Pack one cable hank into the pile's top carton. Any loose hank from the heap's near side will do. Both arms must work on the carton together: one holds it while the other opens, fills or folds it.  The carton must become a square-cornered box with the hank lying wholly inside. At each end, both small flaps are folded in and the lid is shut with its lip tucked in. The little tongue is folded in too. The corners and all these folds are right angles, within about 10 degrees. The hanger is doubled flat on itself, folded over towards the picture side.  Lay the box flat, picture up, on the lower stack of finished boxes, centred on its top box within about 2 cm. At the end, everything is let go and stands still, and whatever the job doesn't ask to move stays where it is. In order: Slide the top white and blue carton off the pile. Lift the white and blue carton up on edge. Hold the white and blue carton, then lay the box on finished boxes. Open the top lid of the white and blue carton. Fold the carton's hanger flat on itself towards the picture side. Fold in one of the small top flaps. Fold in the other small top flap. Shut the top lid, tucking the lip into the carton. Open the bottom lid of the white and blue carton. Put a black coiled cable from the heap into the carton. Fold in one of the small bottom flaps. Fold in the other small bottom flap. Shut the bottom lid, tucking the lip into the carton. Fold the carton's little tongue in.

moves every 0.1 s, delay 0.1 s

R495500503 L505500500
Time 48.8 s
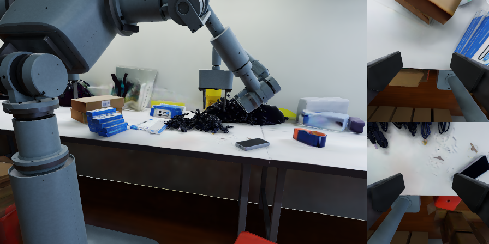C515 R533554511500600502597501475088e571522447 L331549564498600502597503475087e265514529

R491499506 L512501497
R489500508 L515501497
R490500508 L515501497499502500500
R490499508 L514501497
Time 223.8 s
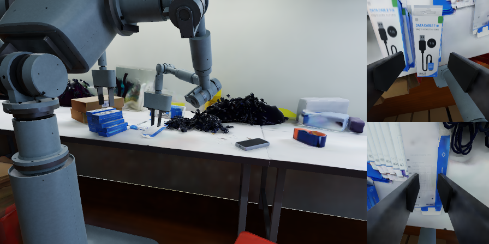C515 R457587550490599505594511468032e526526487 L392555542500600500582500443080e315517546

L500495501
L500495500
L500495500
L500496500
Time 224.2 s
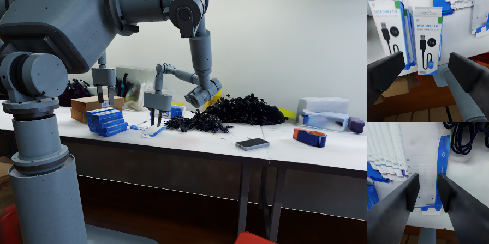C515 R457587550490599505594511469032e526526487 L392553542500600500582500443080e316516546

L500497500
L501497500e503504497
L501497500e503505497
L501498499
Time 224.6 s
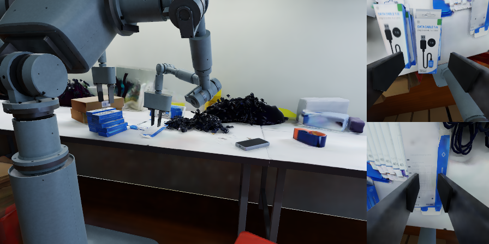C515 R457587550490599505594511469032e526526487 L392552542500600500582500443080e317516546

L500498500
L500497500
L500497500
L500497501
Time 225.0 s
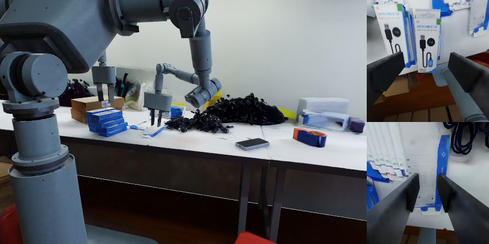C515 R457587550490599505594511469032e526526487 L392551542500600500582500443080e317517546

L500498501
L500498500
L500497500
L500497500e503504497
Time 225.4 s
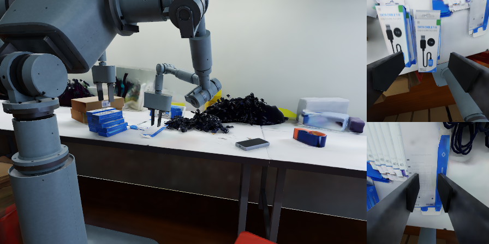C515 R457587550490599505594511469032e526526487 L392550542500600500582500443080e318516546

L500498500e503505496
hold
hold
hold
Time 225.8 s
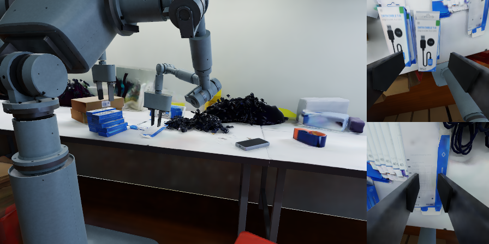C515 R457587550490599505594511469032e526526487 L392549542500600500582500443080e319517546

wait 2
R499505500500500501495
R499509501500500501495
R500510500500500500493
R499509500500500500493
R499508500500500500493
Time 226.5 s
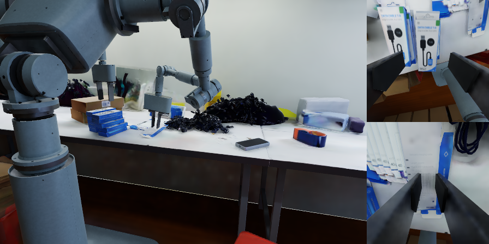C515 R456590550488599506594513469023e526527486 L392549542500600500582500443080e319517546

R499508500500500500493
R499507500500500500493
R499506500500500500493
R501504506500499499494
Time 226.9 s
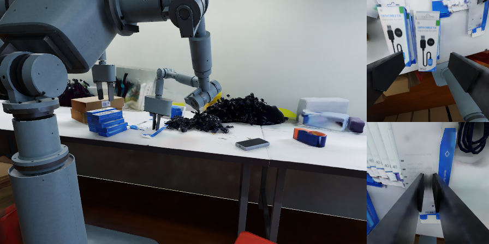C515 R456593550488599506594513468012e525528486 L392549542500600500582500443080e319517546

R504502511500498499495
R505501514500498500495
R504501509500499500495
R500500500
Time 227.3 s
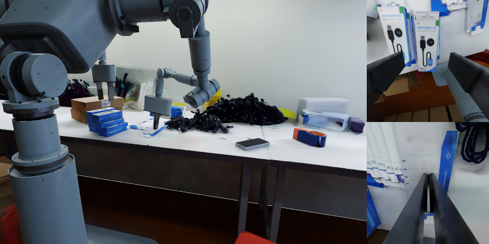C515 R456593553488599505595513471001e524527487 L392549542500600500582500443080e319517546

R500500500
R503503498
R500500496
hold
